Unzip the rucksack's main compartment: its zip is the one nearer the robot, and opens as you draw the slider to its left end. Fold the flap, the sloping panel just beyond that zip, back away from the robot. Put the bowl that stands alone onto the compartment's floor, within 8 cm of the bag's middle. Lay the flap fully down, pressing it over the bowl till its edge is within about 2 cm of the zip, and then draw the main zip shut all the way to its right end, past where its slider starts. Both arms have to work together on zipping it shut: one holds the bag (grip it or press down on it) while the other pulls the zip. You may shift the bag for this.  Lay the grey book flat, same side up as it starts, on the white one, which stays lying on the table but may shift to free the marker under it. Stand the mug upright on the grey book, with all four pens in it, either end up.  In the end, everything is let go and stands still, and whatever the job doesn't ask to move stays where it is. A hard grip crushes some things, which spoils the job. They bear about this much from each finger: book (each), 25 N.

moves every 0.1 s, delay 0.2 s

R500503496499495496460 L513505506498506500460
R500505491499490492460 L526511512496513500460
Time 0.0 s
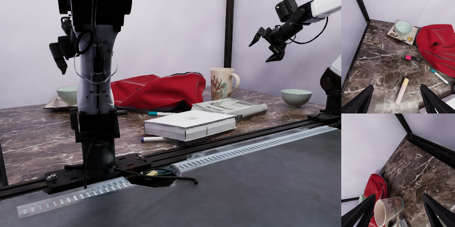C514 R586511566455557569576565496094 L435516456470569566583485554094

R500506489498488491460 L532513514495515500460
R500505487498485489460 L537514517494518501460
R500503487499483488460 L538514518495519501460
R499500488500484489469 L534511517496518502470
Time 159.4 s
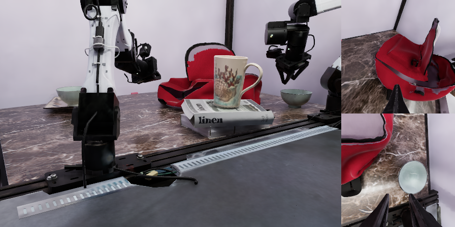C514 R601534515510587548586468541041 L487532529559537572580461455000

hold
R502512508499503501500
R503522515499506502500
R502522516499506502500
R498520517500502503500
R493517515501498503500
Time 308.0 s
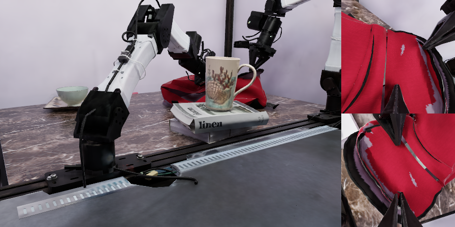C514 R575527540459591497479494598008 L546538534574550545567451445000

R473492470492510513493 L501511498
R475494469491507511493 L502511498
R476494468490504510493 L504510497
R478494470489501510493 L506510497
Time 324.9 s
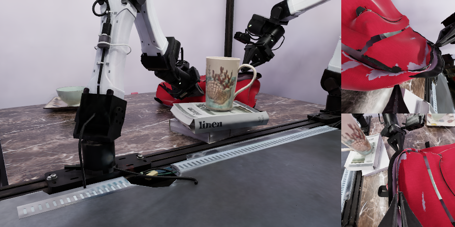C514 R561523516434569469463506593008 L524542503568549555571437468000

R502503501 L499501504
R502503501 L499501503
R502503501 L500501502
R502503501
R502503501
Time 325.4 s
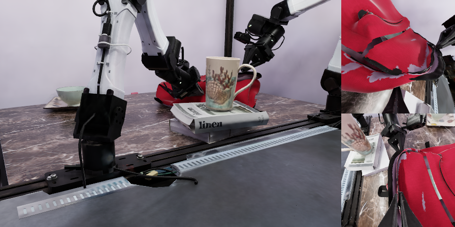C514 R561523516434569469463506593008 L524542504566549557572438470000

R502503501
R502503501
R502503501
R502503501 L503500503
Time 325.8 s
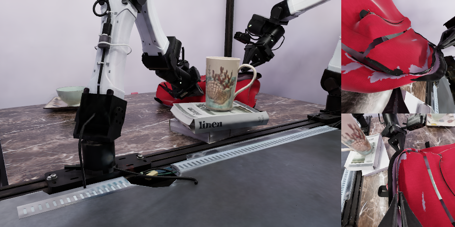C514 R561523516434569469463506593008 L524542504566550557573438471000

R502503501 L505500507
R499502500502505501493 L507500510
R497501499503509503493 L506501509
R495501499504512504493 L506500509
R493500497505512504493 L507501511
R491500497505509503493 L508501511
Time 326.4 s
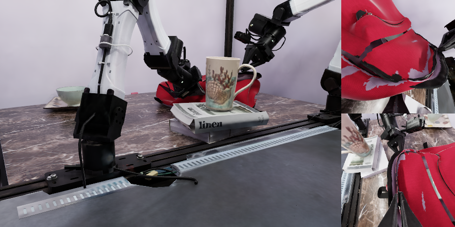C514 R561523516430567474470505595008 L525542506566550556573438471000

R488500497505506503493 L509502509
R486499498505503503493 L510503507
R500500500500500500493 L500500500500500500500
R500500500500500500493 L500500500
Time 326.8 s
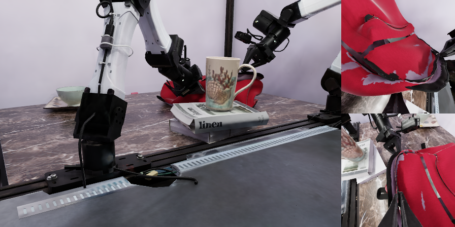C514 R561523516428567482480504598008 L525541510564550558573438472000

R506502501 L501501498
R506502500 L501501498
R510500498502492504493 L506501499500500500500
R514498496504486508493 L510502501
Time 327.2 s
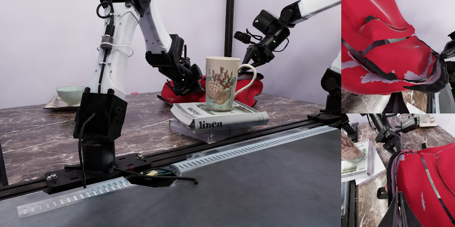C514 R560523516427566483481504598008 L525541510564550558574438472000

R518498498505485509493 L514502502
R521498500506486509493 L516501504
R522497502507489508493 L513500506501498499500
R521496504507490508493 L512498507501496499500
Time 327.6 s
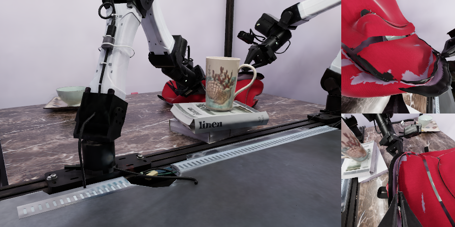C514 R563523516424561476473504596008 L529543510564551557574438472000

R520495506507492508493 L511498507501494500500
R518493508506492509493 L512497508501493500500
R518492510506493509493 L512496508501493499500
R517491510506494509493 L512497508501493499500
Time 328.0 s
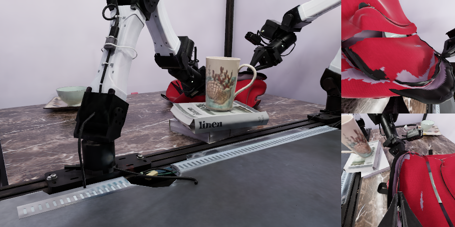C514 R568524518423557472468504595008 L534543511562552559575438475000

R516490513506495508493 L512497508501494499500
R516489515505496507493 L514496508502494500500
R514488518505498506493 L516494507503496499500
R511487518505499505493 L515493506503497499500
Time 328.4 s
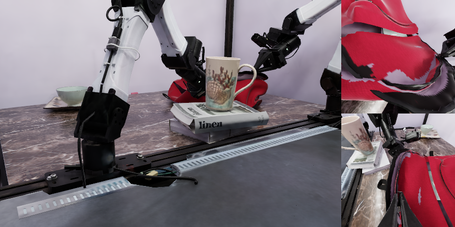C514 R573526521420552469465503594008 L538544512559553561576438479000

R509486517505500504493 L513492506503498499500
R505485513505500504493 L508492506503498498500
R504484513505501504493 L507491506504498498500
R504484513504501504493 L507491506504499498500
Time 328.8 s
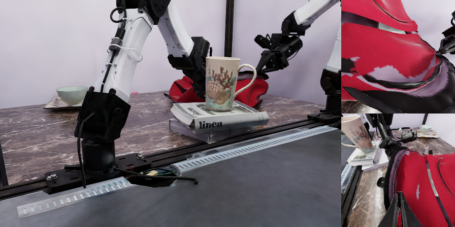C514 R576527525420551469465503594008 L542544512558553562577439481000

R504484516505501505493 L509491506504499498500
R504484518505502505493 L510491506504499498500
R504484517505502505493 L510490506504499498500
R503483515505502505493 L508491505504499498500
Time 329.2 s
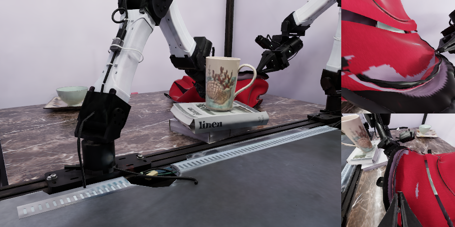C514 R577527527420551469466504594008 L544544512558553562577439481000

R502483513505501505493 L505491505504500498500
R501483511505501505493 L503491505504500498500
R500482510505501505493 L502491505503500498500
R500482510505501505493 L502491505503499498500
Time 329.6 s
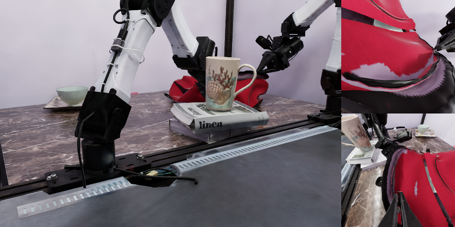C514 R578528528420551469466504594008 L545544512558553562577439481000

R500482510505501505493 L502491505503499498500
R499483509505501505493 L502492505503500498500
R498484507505501505493 L501495503
R497486504505500505493 L500498502
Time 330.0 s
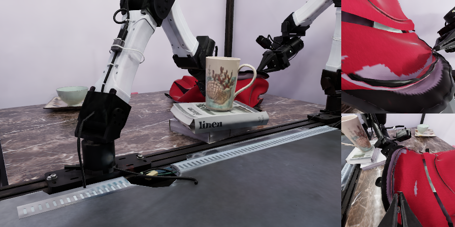C514 R579527530420551470467504594008 L546542513558551563576438480000

R497489503505500505493
R497490502504499504493
R497491502504500504493 L499502500
R497492502503500504493 L499502499
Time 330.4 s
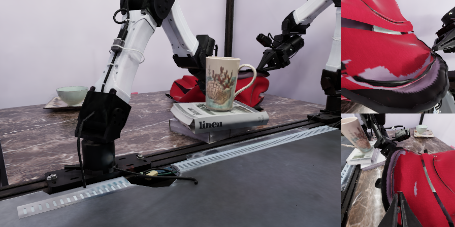C514 R579525530419551470467503594008 L546541514559549564575438479000

R497495501502500504493 L499502499
R497497502502500503493 L499501500
R498499502 L499502500
R498501502 L498502500
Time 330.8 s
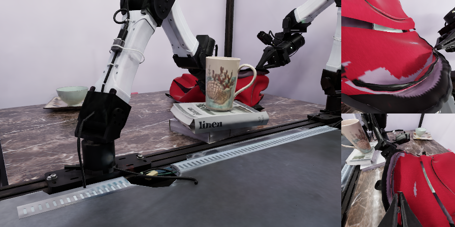C514 R578523530418549471467501594008 L546542514559549564575438479000

R499501502 L498502500
R499501502
R499502501
hold
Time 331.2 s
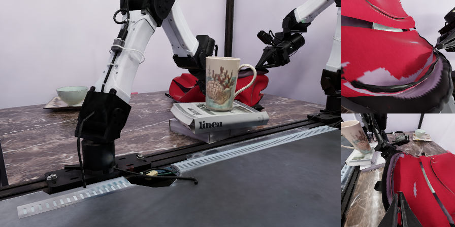C514 R578523530418549472467500594008 L546542514559549564575438479000

hold
R500502498
R501502498
R501502498
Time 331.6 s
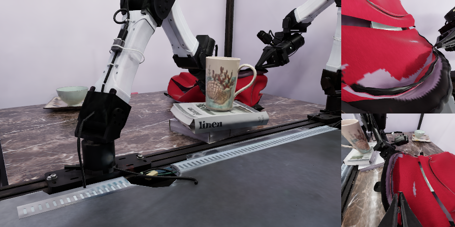C514 R578523531417549472467498594008 L546542514559549564575438479000

R501502498
R502502498 L493500497
R503503499500499499493 L487499496
R504504499 L481498494
R506505500501498500493 L477492495
R505507500 L483482498503500498500
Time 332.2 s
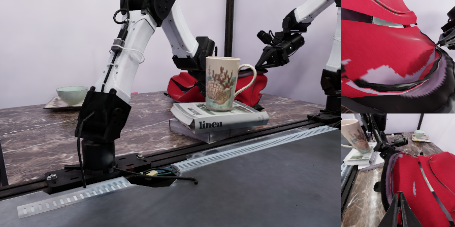C514 R578523531417549473467497594008 L543547512557554563577439482000

R504510499 L492473500505501497500
R503510499 L500468501506501496500
R502510499 L503471500505502496500
R502508500499499499518 L502474500505501497500
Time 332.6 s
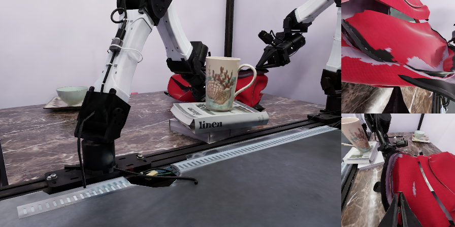C514 R579523531417549473467496594008 L539548512556554563578440483000

R501508500499499499518 L502476499504501497500
R502508499497500498516 L502478500504501497500
R504510495492501495500 L502485500503501498500
R505511494490502494500 L501495500
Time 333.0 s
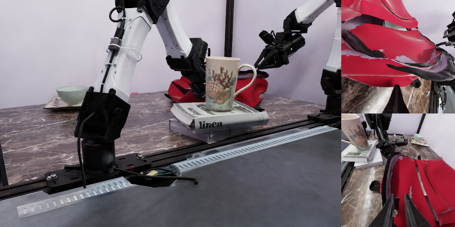C514 R578523533415546475465486593025 L539542512557551564577439480000

R505511494491502494500 L500504499
R505509494492501494500 L499506499
R511503496493501494500 L499506499
R515497499495501495500 L499505499
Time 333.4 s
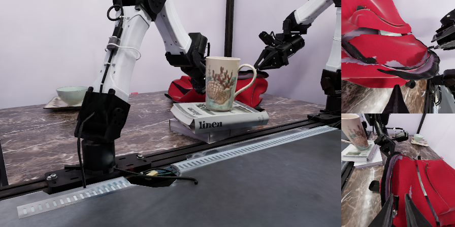C514 R578524533415546473465490593025 L540540512558549565576438479000

R517493503498501496500 L499505499
R511490504 L500504500
R509490503503497499500 L500504500
R508492502503497499500 L500504500
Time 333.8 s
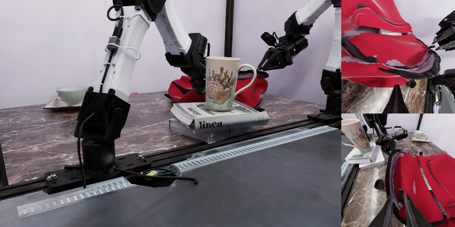C514 R582523533416547473468498595025 L540540512558549565576438479000

R508492504503497499500 L500503500
R508491504504498499500 L500503500
R508491504504498499500 L500503500
R509491503504498499500 L500503500
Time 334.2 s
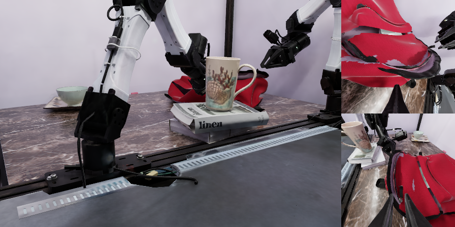C514 R584522533416547472468499595025 L540540512558549565576438479000

R507493503503497499500 L500503500
R504495502503497499500 L500503500
R502496501503497498500 L500503500
R502497501504498498500 L500503500
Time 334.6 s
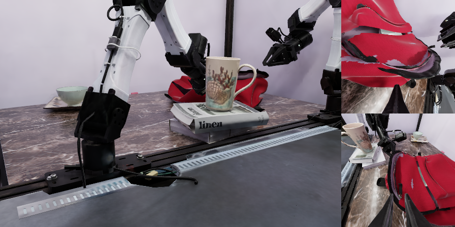C514 R586520534416547472467499595025 L540540512558549565576438479000

R502497501504498498500 L500503500
R501497502504498499500 L499503500
R501496502504498499500 L499503500
R500497501 L499503500
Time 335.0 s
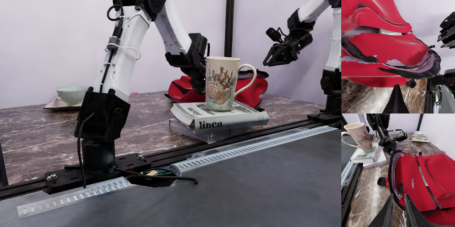C514 R586520534417548471467498594025 L540540512558549565576438479000

L500503500
L500502500
hold
hold
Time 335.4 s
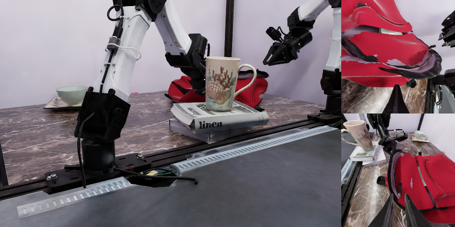C514 R587520534418549472466497594025 L540541512558550564576438479000

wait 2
R505490511496504497491 L496499500500501500500
R509481522492507494491 L492498499501502499500
R511475529489509491485 L490497499501503499500
R510487535487513491488 L486498499
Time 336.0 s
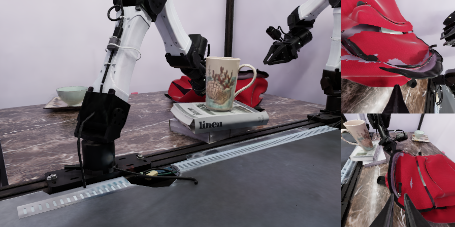C514 R587517537418551473466495594017 L539541512558550564576439479000

R506501536487515491490 L485494500501501499500
R504510541489517491500 L485492500
R502511536492515493500 L489489500
R503510537496519491500 L486486500503500498500
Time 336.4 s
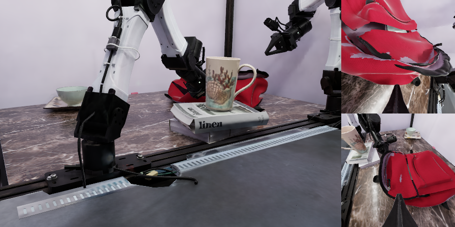C514 R589512547419555479477504597000 L535545512558552563577439480000

R504510535498522489500 L482484501503500498500
R506509535499526487500 L485483501503500498500
R507507533500528486500 L491477502505500497500
R507508531499529485500 L498474501505501497500
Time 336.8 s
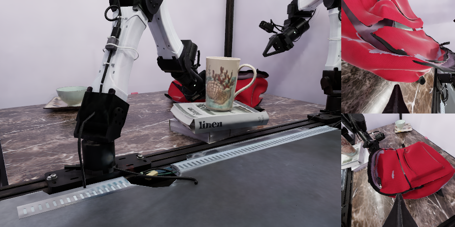C514 R591513556423563493498508600000 L529548512556555562578440483000

R507510530497530484500 L501475499505502497500
R505512530497529484500 L502476499505502497500
R505513529496529484500 L501476500505501497500
R506512528497529484500 L501478500505501497500
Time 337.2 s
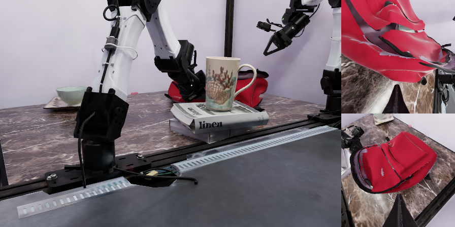C514 R593514562434575509524509597000 L529546512556554563578439482000

R507511529498530483500 L501485501503500498500
R506507531499530483500 L500495501
R505503534501530484500 L499502501
R501500540502531485500 L499504501
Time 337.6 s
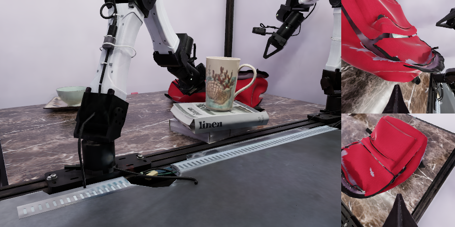C514 R594517565449585516544509589000 L529540512558550564576439479000

R499504544501532486500 L499504501
R493511549500533488500 L499504501
R490514551500534490500 L499504501
R486518552501534493500 L500504501
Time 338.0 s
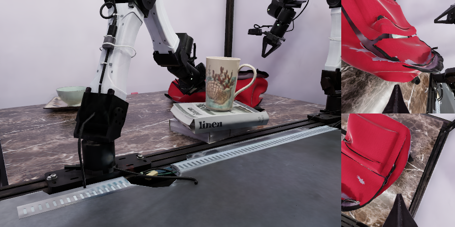C514 R593517573468591525566502575000 L529540512558550564576439479000

R483519553501534496500 L500504500
R486516545503528498500 L500504500
R485517546503527499500 L500504500
R483519546503526500500 L500504500
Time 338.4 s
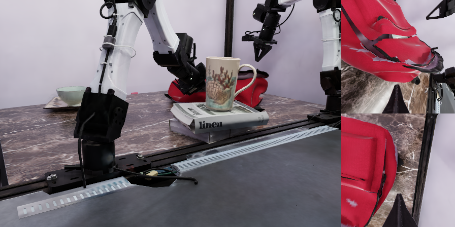C514 R589522585482595527583500555000 L529540512558550564576439479000

R482517544503524500500 L500504500
R479521543504520501500 L500504500
R478521542505518501500 L500504500
R475520545507516502500 L500504500
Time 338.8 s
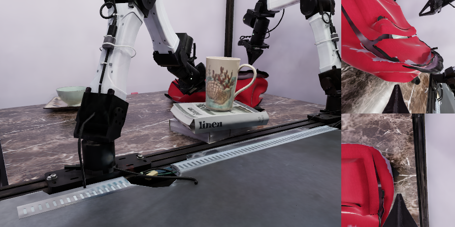C514 R585528595489595529593500538000 L529540512558550564576439479000

R478516540507513502500 L500503500
R477522535509506503500 L500502500
R475527532511501504500
R477522529511499504500
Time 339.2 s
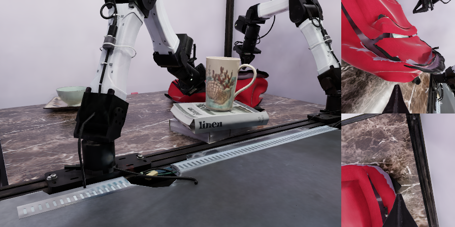C514 R580533603491595530596500528000 L529541512558550564576438480000

R480533516507500502500
R483544505502500499500
R486542500
R483534494499502498500
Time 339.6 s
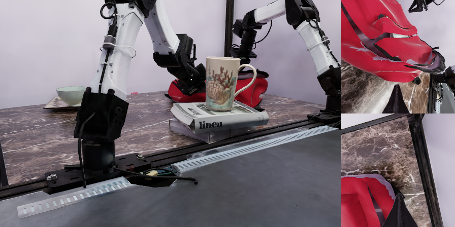C514 R576539606489593534596501530000 L529541512558550564576438480000

R482526490498504497500
R476518490499504498500
R473516488499504498500
R472514488500504498500
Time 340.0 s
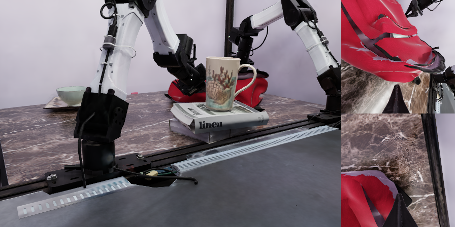C514 R572545602490595530595500531000 L529541512558550564576438480000

R472511490502504498500
R468512487501504499500
R464513484
R462515482
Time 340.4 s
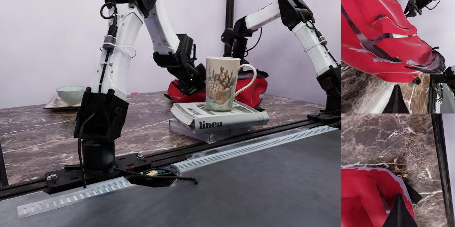C514 R566545599494595532596497528000 L529541512558550564576438480000

R463517480
R465519478496499499500
R466521474494497498500
R485512476492496496500
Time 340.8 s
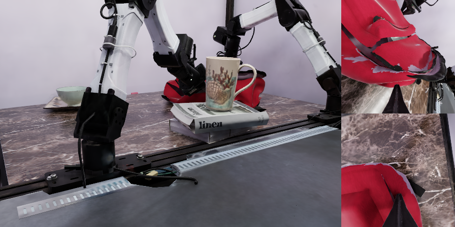C514 R557544594493594533596497528000 L529541512558550564576438480000

R505502478491497495500
R512488482492498496500
R509472486495499498500
R505457494500500501500
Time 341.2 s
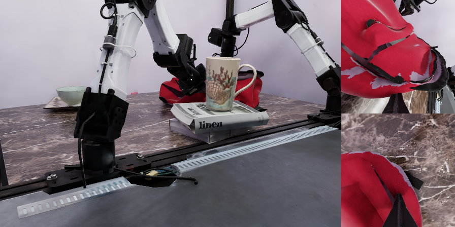C514 R557545587498597524594494532000 L529541512558550564576438480000

R502457499503501502500
R501459502505501503500
R499463504506501504500
R498466506506501504500
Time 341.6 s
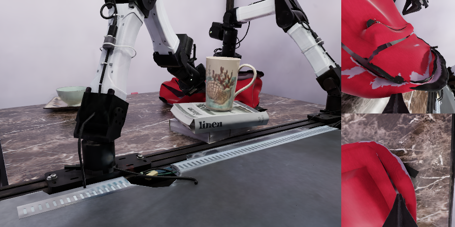C514 R557536586497597522594495533000 L529541512558550564576438480000

R497469507507501505500
R497471508507501505500
R497475507506501504500
R496476508506501504500
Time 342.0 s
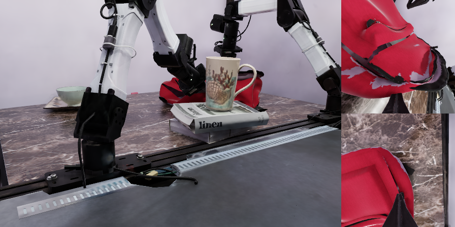C514 R557529586495597524594496533000 L529541512558550564576438480000

R496477508506501504500
R496482508506501504500
R497483507505501503500
R496484507505501503500
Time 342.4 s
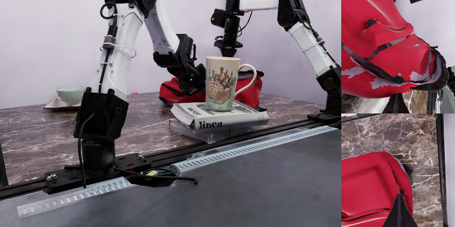C514 R557525586494596526595497533000 L529541512558550564576438480000

R496485508505501503500
R497491508505501503500
R497495507504501502500
R497496507504501502500
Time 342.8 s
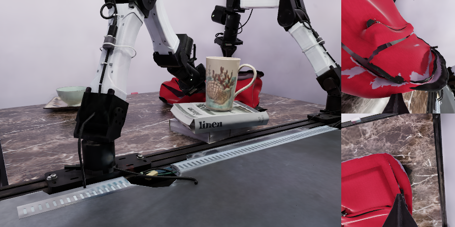C514 R557522586493596527595498532000 L529541512558550564576438480000

R497496507504501502500
R497496507504501502500
R497496507504501502500
R498496505503501502500
R500497504
R501498502
